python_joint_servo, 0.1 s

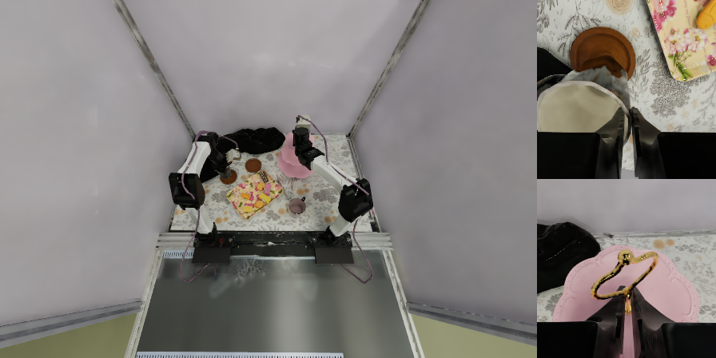R joints 27 96 78 1 32 5, 480 -150 282, 96 -10 -24, -8 -99 7, 6. L joints -3 105 93 -72 20 71, 354 267 148, 9 -33 -94, -96 -27 1, 6. Camera -168 3 961, 49 2 -87, 0 -100 -2
right.servo_j([0.477, 1.675, 1.366, 0.012, 0.567, 0.082])
right.gripper.move(0.006)
left.servo_j([-0.044, 1.840, 1.629, -1.256, 0.351, 1.237])
left.gripper.move(0.006)

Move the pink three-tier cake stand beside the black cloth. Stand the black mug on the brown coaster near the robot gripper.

right.servo_j([0.505, 1.667, 1.337, 0.116, 0.654, 0.112])
right.gripper.move(0.000)
left.servo_j([-0.018, 1.868, 1.626, -1.232, 0.396, 1.353])
left.gripper.move(0.000)
